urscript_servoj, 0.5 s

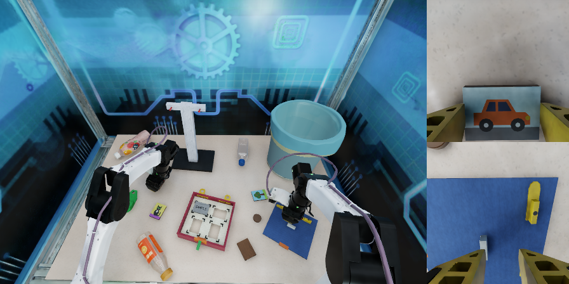R joints -6 97 62 -50 0 -66, 304 -335 58, 9 0 -100, 87 -49 7, 26. L joints -18 140 115 -64 -19 -88, 467 212 13, 11 32 -94, 94 -34 -1, 61. Camera -42 -63 807, 69 3 -72, 2 -100 -1
servoj([-0.1057, 1.6847, 1.0752, -0.8737, -0.0010, -1.1558]) # right
rq_move(183) # right
servoj([-0.3061, 2.4517, 2.0092, -1.1127, -0.3314, -1.5396]) # left
rq_move(88) # left

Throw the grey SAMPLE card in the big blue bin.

servoj([0.0681, 1.8262, 1.2988, -1.0027, 0.0062, -1.0258]) # right
rq_move(149) # right
servoj([-0.3065, 2.4559, 2.0206, -1.1278, -0.3348, -1.5399]) # left
rq_move(201) # left
